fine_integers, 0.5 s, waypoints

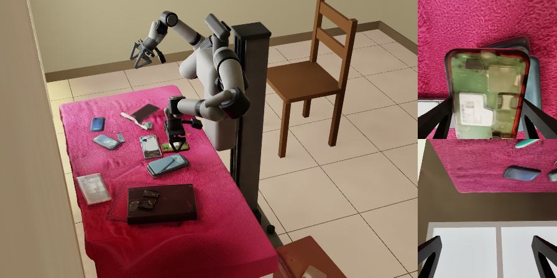R 299 -381 224, 71 0 -71, 0 100 1, 89. L 253 95 79, 2 0 -100, 8 100 1, 66. Base. Camera 677 1724 1330, -27 -76 -59, -94 33 0
29950,-38139,22399,70,23536,90,8882,25346,9456,7859,1208,31223,84,6601,0,0,0

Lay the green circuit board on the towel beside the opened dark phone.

29961,-38135,22394,94,23537,101,8882,21485,-404,6746,2559,31336,-57,2474,0,1,0
